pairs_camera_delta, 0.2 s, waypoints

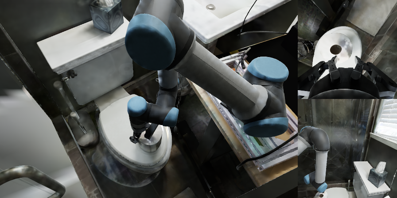R -40 173 1048, 2 52 86, -50 75 -44, 62. Camera 1162, 0 -55 -84

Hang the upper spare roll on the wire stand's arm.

position x=-1 y=+3 z=+3 rotation rx=-0.1 ry=-0.1 rz=+0.4 grip=+1
